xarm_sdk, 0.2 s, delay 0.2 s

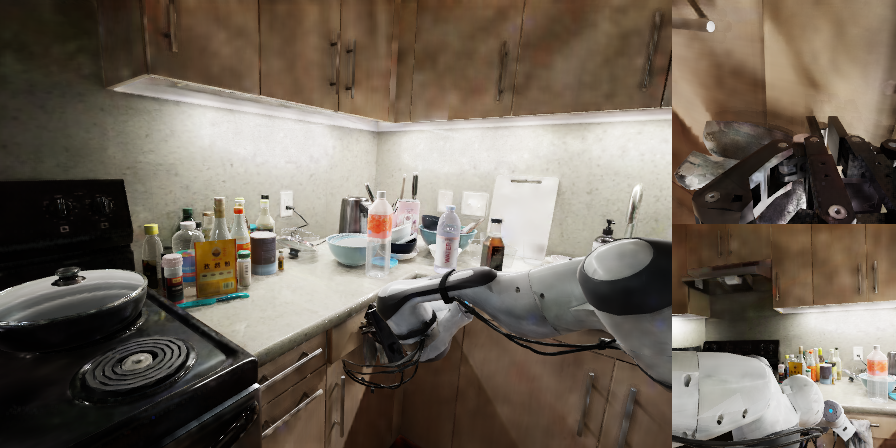R 883 -217 -81, 84 3 -54, 53 10 84, 12. Camera 262 419 396, 76 -63 -18, -63 -77 3
arm.set_servo_cartesian([883.2, -216.6, -81.4, 122.5, 4.2, 94.4])
arm.set_gripper_position(117)

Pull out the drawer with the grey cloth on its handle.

arm.set_servo_cartesian([842.8, -224.3, -82.2, 123.7, 3.6, 95.2])
arm.set_gripper_position(1)
